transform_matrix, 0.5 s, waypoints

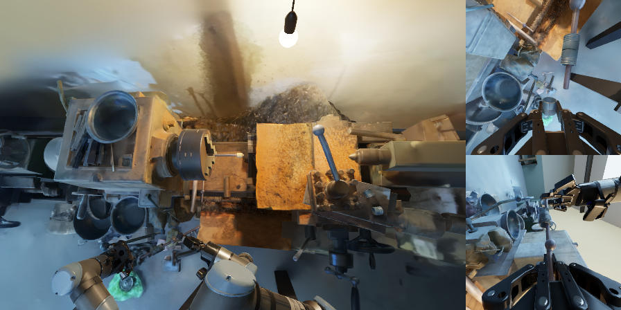R 418 173 123, 48 87 -4, 10 -1 100, 11. L 352 381 132, -1 1 -100, -87 -50 0, 29. Camera 506 -167 1050, 24 11 -97, -7 -99 -13
right matrix: -0.870 0.097 0.484 0.418 0.485 -0.013 0.874 0.173 0.091 0.995 -0.035 0.123; gripper: 0.011
left matrix: 0.499 -0.867 -0.005 0.352 -0.867 -0.499 0.006 0.381 -0.008 0.001 -1.000 0.132; gripper: 0.029

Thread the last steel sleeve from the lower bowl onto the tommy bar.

right matrix: -0.869 0.097 0.484 0.418 0.485 -0.014 0.874 0.173 0.091 0.995 -0.035 0.123; gripper: 0.000
left matrix: 0.396 -0.918 -0.006 0.331 -0.918 -0.396 0.018 0.365 -0.019 -0.001 -1.000 0.141; gripper: 0.000
